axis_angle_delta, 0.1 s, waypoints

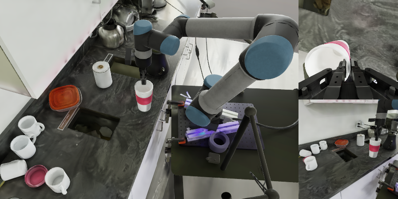R 337 64 188, -3 7 -100, 30 -95 -8, 8. Camera 62 809 1018, 20 -60 -78, -95 -32 0

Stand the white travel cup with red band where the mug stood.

position: 0.2 -0.1 0.4; rotation: 0.07 -0.99 -0.14 0.4; gripper: 0.0
